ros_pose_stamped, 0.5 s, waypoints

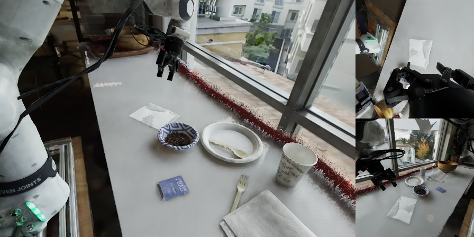R 480 305 142, -40 -27 -87, 72 49 -49, 88. Camera 170 -440 498, 38 73 -57, 90 -43 4
pose: {position: {x: 0.4798, y: 0.3048, z: 0.1424}, orientation: {x: -0.455, y: -0.855, z: 0.221, w: 0.119}}
gripper: {position: 0.0876}

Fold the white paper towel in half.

finished: true
